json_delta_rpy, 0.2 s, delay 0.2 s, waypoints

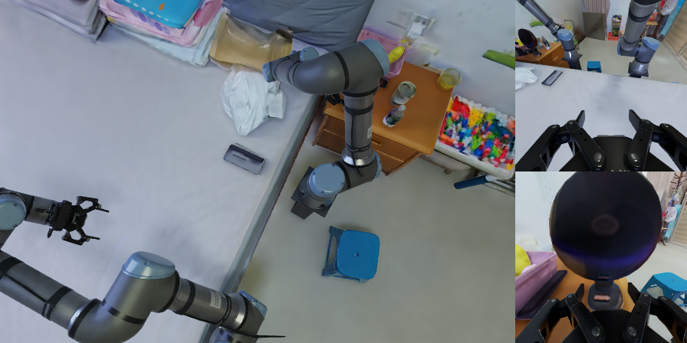R 79 -785 48, -95 -10 -31, -11 99 -1, 87. L 562 193 261, -70 -24 -67, -32 95 0, 88. Camera 71 23 1341, 14 -22 -97, -86 -52 0

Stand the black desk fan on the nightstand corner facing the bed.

{"right": {"position": {"x": 42.7, "y": 4.8, "z": 19.5}, "rotation": {"roll": 1.8, "pitch": -13.5, "yaw": 1.2}}, "left": {"position": {"x": 0.1, "y": -0.1, "z": -0.1}, "rotation": {"roll": 0.0, "pitch": -0.1, "yaw": 0.1}}}
